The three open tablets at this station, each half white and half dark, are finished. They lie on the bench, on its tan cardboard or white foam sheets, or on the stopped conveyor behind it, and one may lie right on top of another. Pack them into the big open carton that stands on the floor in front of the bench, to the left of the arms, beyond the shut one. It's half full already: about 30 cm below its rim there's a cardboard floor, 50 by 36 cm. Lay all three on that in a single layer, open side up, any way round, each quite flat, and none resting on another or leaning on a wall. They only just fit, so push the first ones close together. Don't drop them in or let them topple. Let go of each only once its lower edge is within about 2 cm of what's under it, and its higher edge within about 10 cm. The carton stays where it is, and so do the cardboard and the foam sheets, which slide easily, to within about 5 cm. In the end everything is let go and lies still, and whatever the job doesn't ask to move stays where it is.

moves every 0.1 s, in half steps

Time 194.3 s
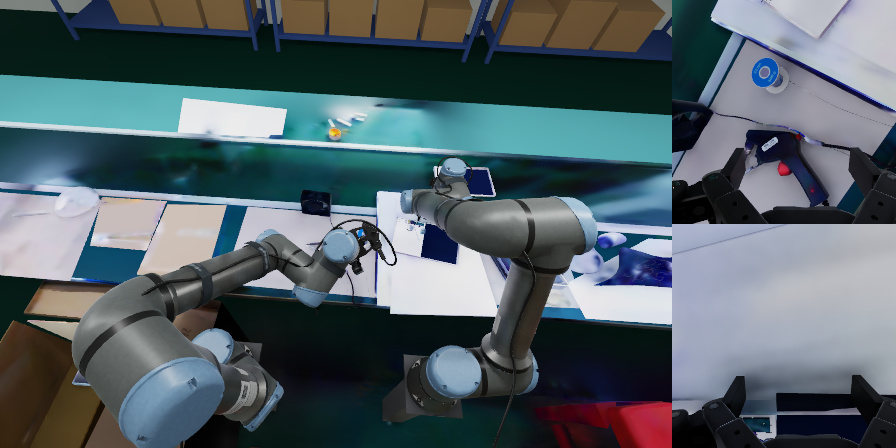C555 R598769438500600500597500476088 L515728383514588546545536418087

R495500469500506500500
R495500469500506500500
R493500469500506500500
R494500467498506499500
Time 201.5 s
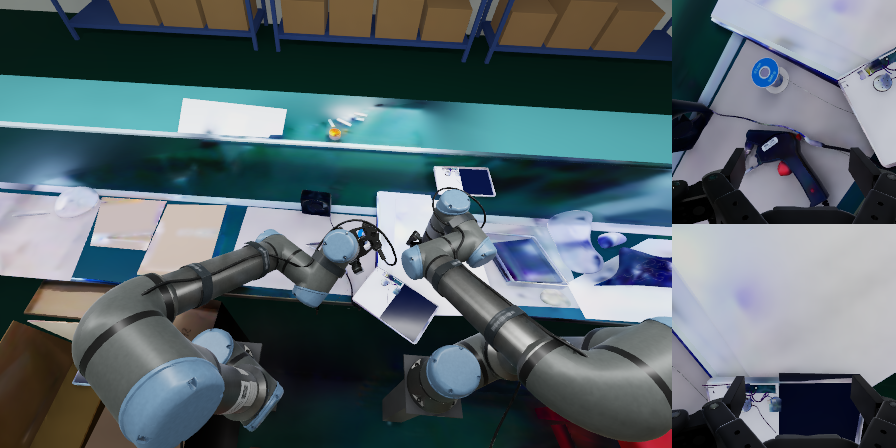C555 R577740379500600500579500439088 L515728383514588546545536418087

R501492503
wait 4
R499498502
R500496506
R501492517500494500500
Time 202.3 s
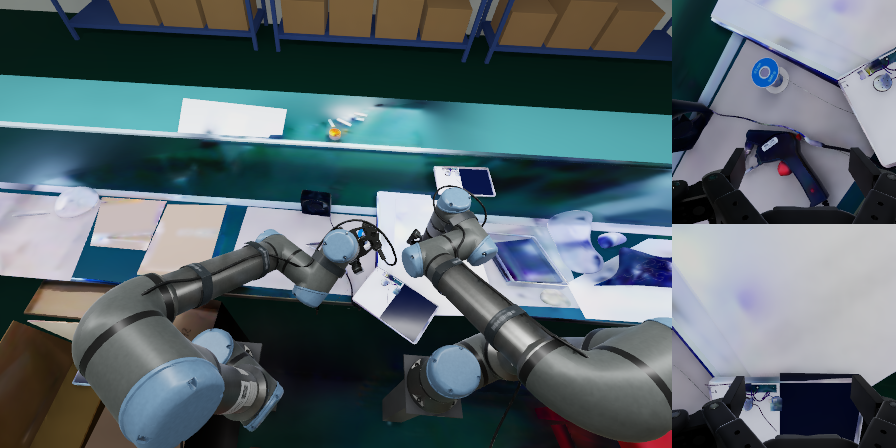C555 R577738380500600500580500439088 L515728383514588546545536418087

R502488528502490501500
R503484537503484499500
R505480545503482499500
R508478557501478498500
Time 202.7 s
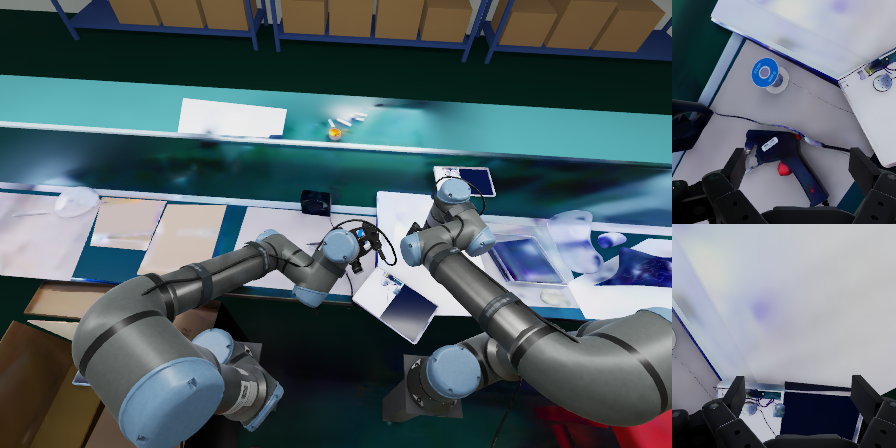C555 R577735387500600501585500448088 L515728383514588546545536418087

R510476564501476498500
R512476571501472498500
R516474578501468496500
R519474588501466496500
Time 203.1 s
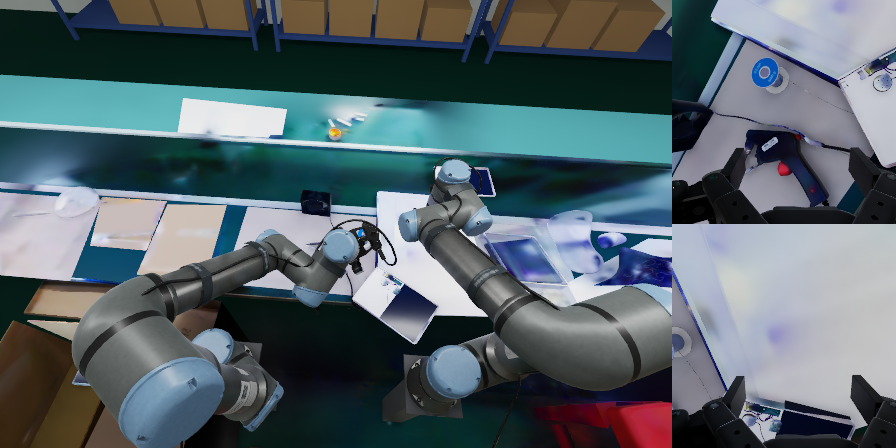C555 R580731400502600502593499464088 L515728383514588546545536418087

R523476593501464496500
R528478599501464496500
R533482602501460496500
R538484606501458496500
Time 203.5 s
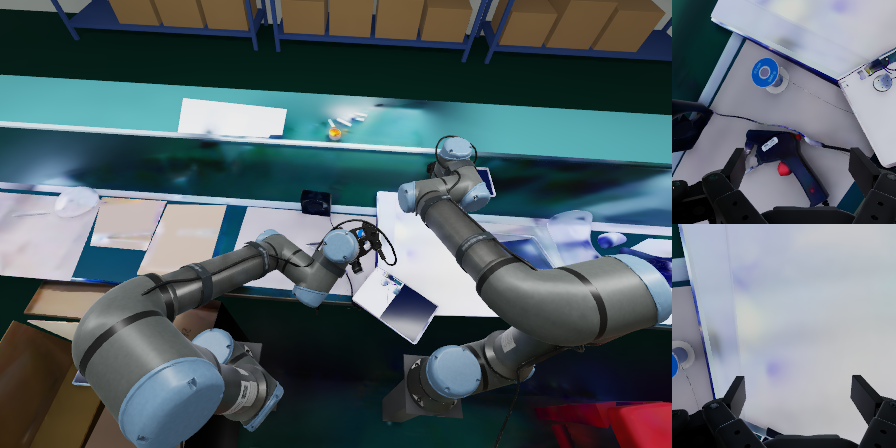C555 R585726418503600503599497487088 L515728383514588546545536418087

R546488608501456496500
R551492612499456496500
R559496613500456494500
R564502612498454493500
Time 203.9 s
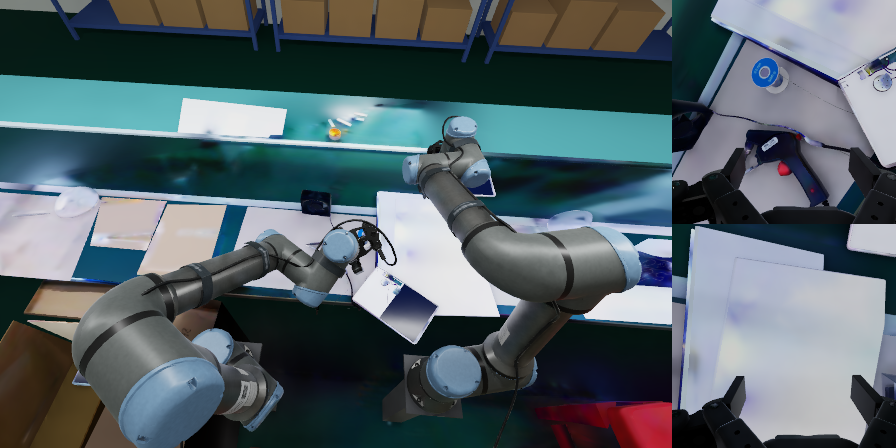C555 R593725436505600504599495512088 L515728383514588546545536418087

R571508610500454494500
R577512610498452493500
R584518608498452493500
R588522603496452492500
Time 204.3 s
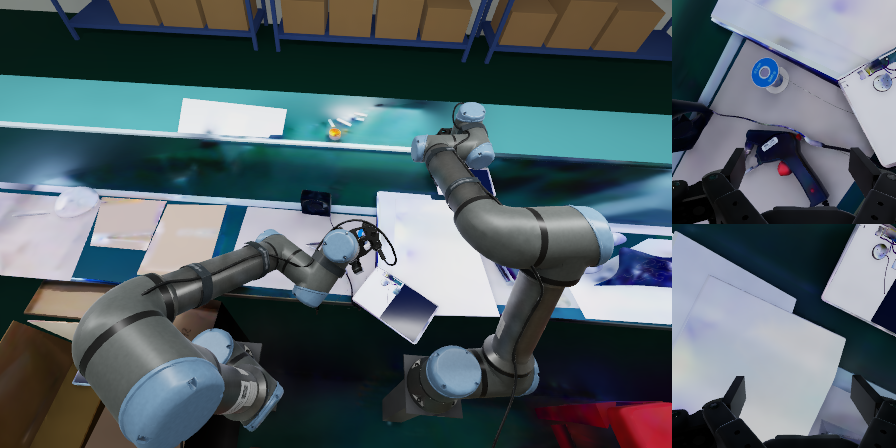C555 R608727459508600506589491544088 L515728383514588546545536418087

R591530597496454492500
R596532590496454492500
R599538585496454492500
R603540578496454492500
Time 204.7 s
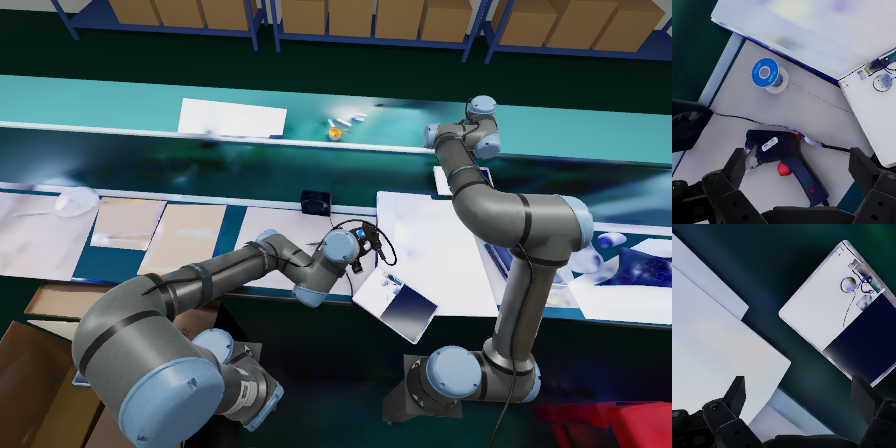C555 R623732473510599506574488566088 L515728383514588546545536418087

R604544570495454494500
R604546562495456494500
R602550555494458494500
R600552548494460492500
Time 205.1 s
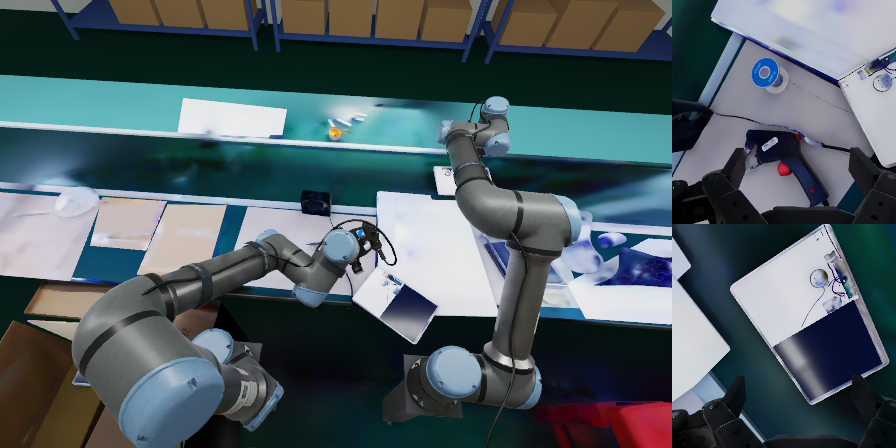C555 R645741487513599506550488586088 L515728383514588546545536418087

R598552541494462494500
R594550533495464494500
R590550528494466494500
R586548520494468494500
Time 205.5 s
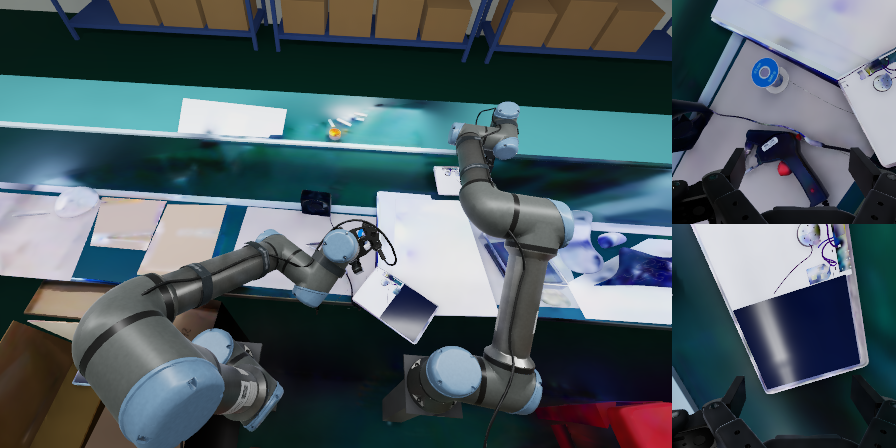C555 R661750493515599506528490595088 L515728383514588546545536418087

R579546516493470496500
R572542512495474496500
R564540509495476496500
R557536505497480497500
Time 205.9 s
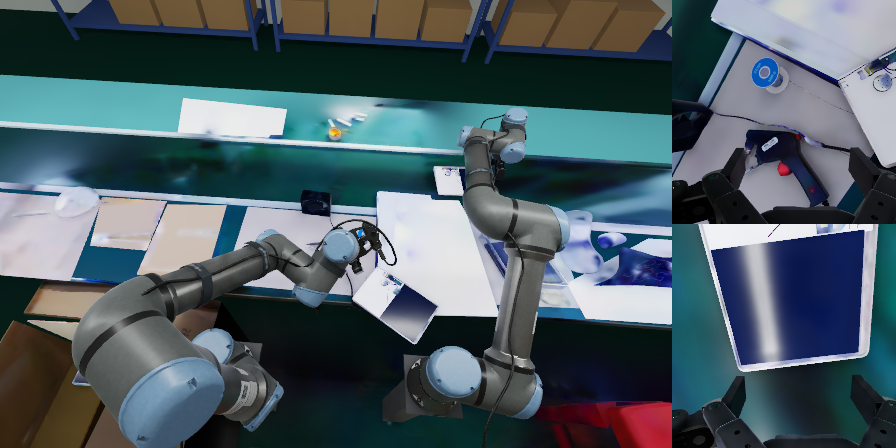C555 R674757495517598506512492599088 L515728383514588546545536418087

R547530502497482497500
R535526501497486497500
R527518502499490497500
R516512501
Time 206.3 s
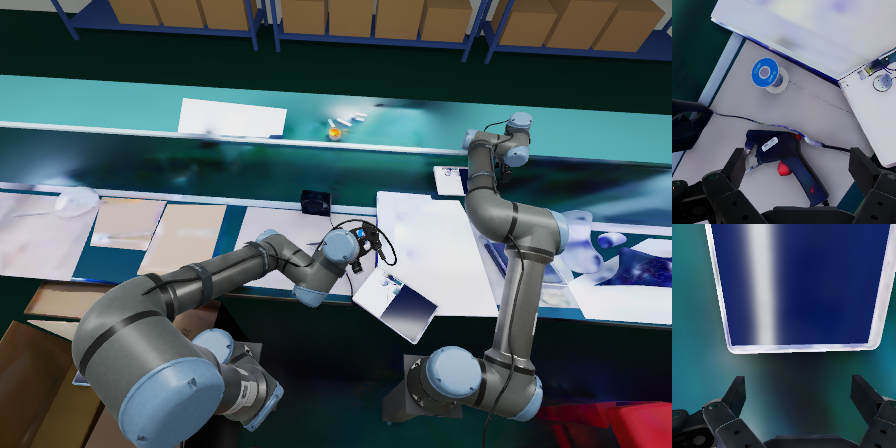C555 R681761495518598506504494600088 L515728383514588546545536418087

R508506500
R500504500
hold
hold
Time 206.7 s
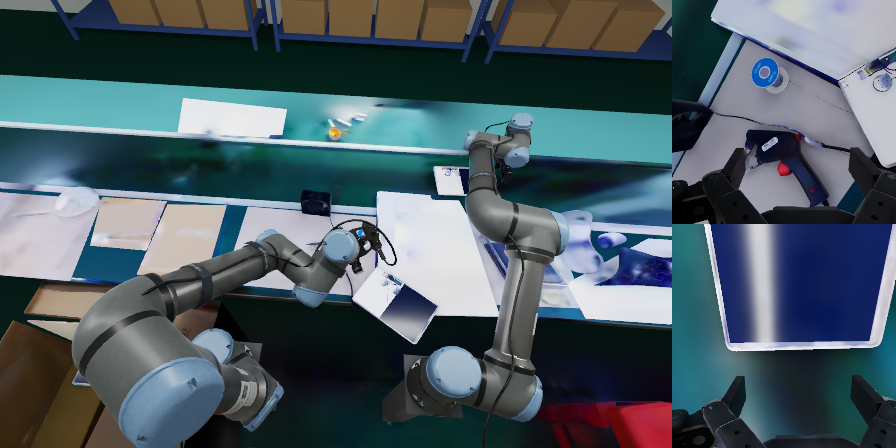C555 R681761495518598506503493600088 L515728383514588546545536418087

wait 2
L506502500502502501500
L518510495505510504500
L540520487512520508500
L558534474519532512500
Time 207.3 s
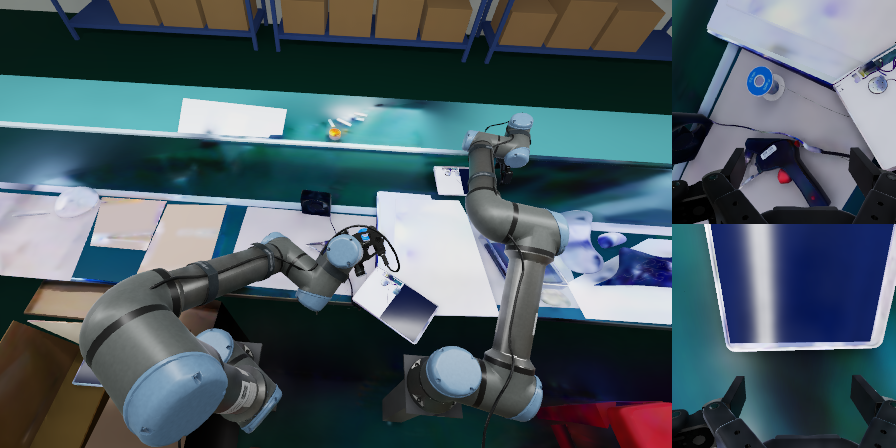C555 R681761495518598506503494600088 L520730381516586549537541417087

L573542460525540514500
L580548445530546518500
L583550429532548518500
L582552412536550518500
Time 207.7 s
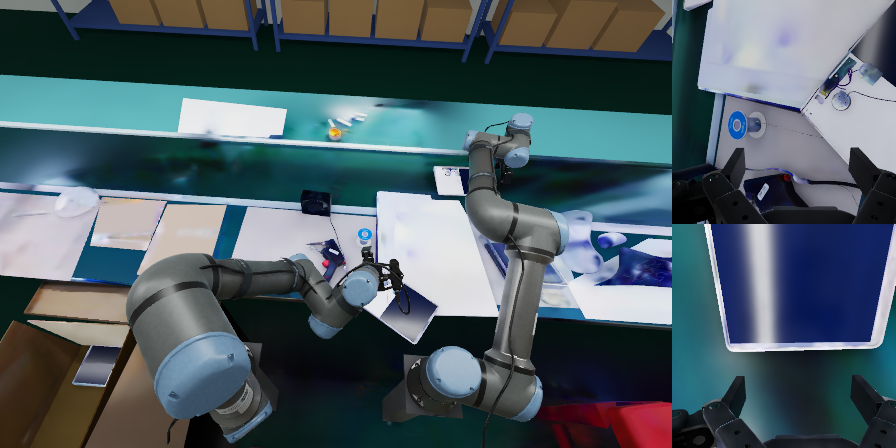C555 R681761495518598506503494600088 L534738371523577559508559420087

L575550400536552518500
L563546390537550516500
L548542387535546515500
L532536389534540513500
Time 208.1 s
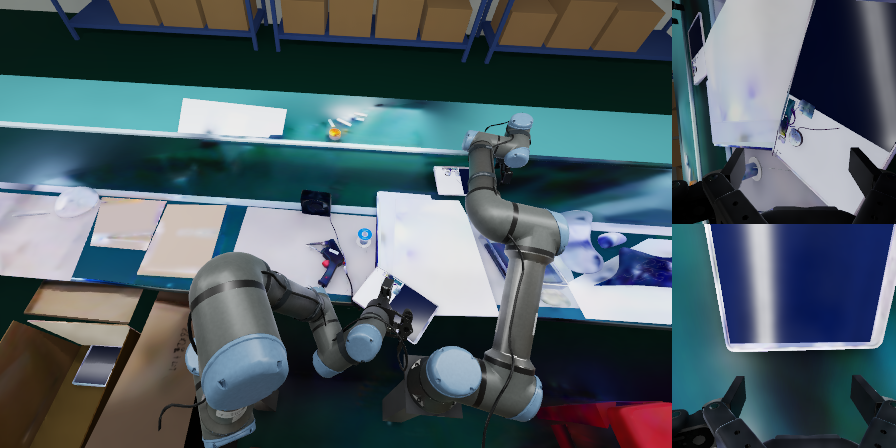C555 R681761495518598506503494600088 L546746351536565567480575437087

L519530399531536509500
L508524413525530508500
L502518434519522506500
L500512458511512504500
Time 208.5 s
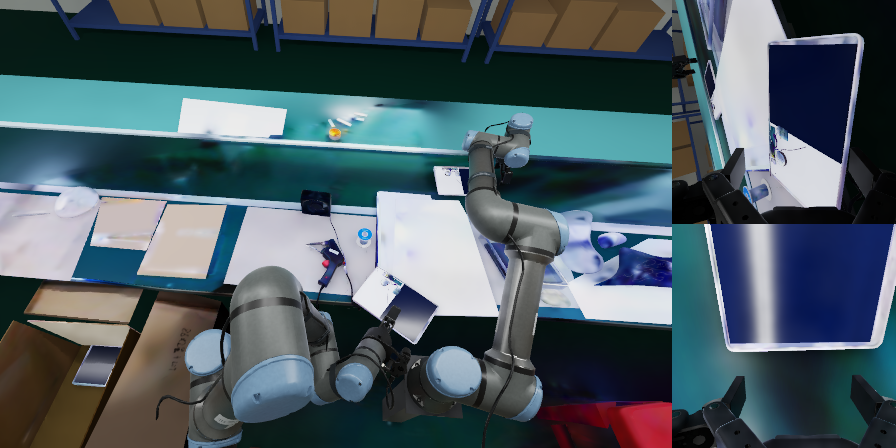C555 R681761495518598506503494600088 L548750336545557569467582454087

L499506483506506502500
L499502496
hold
hold
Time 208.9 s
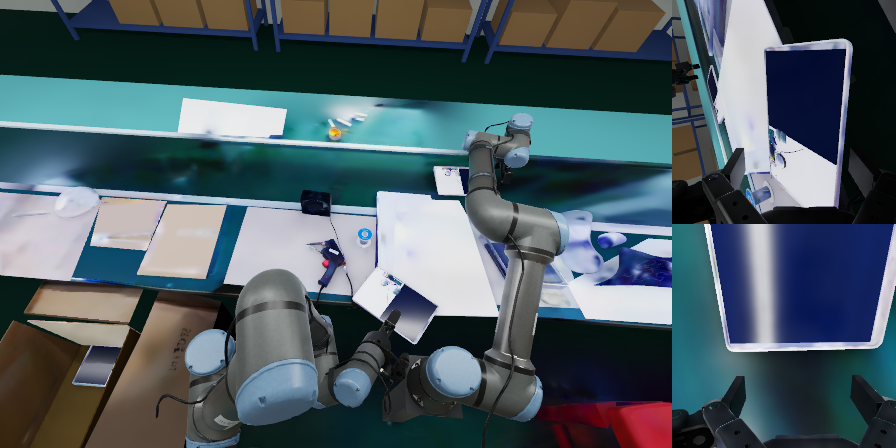C555 R681761495518598506503494600088 L547750335546556569465583456087

hold
L501512503503498497500
L503524503506498494500
L505530504509498492500
L505530504508500494496
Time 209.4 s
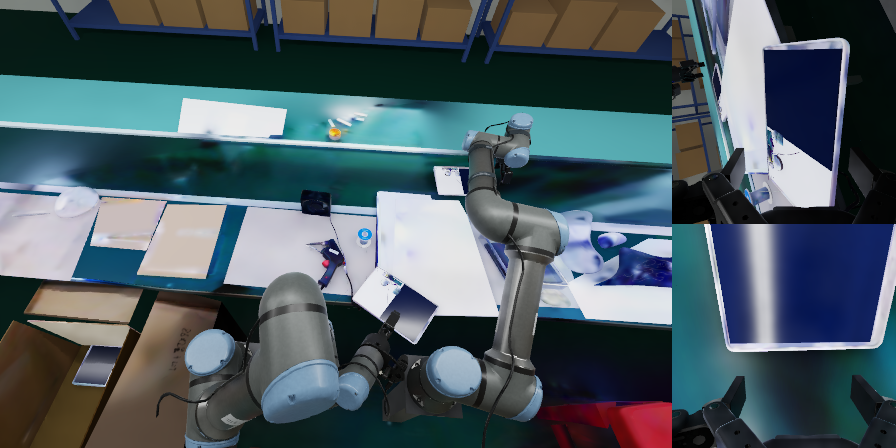C555 R681761495518598506503494600088 L548754336547552572469586459086

L505530504510498495500
L505532504508498494500
L505530504509498492500
L506530506509500492500
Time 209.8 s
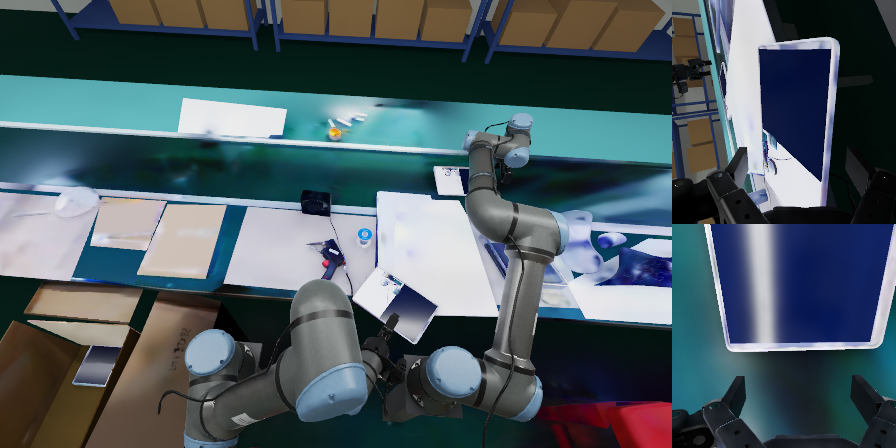C555 R681761495518598506503494600088 L549759336548546575473589463082

L506530506510500495500
L511524512508500496492
L516518517505500497492
L516514522503500499493
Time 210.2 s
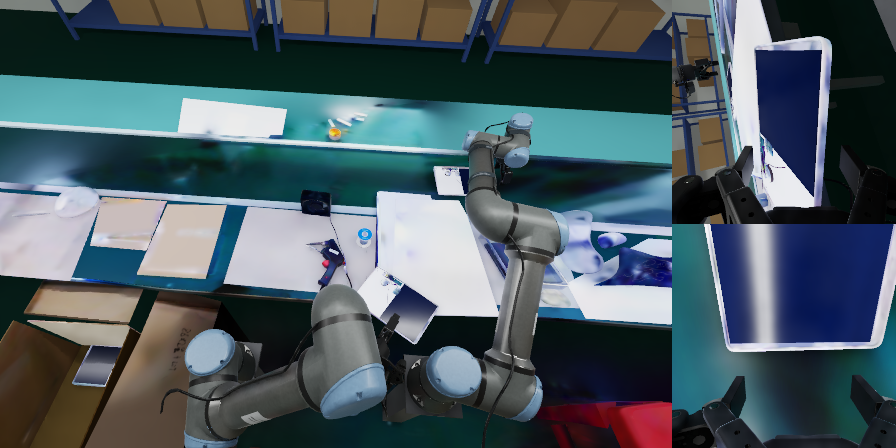C555 R681761495518598506503494600088 L551763338550541577475591467074

L516512524500500500495
L518508524500500500495
L518506524500500500495
L510494514500500500488
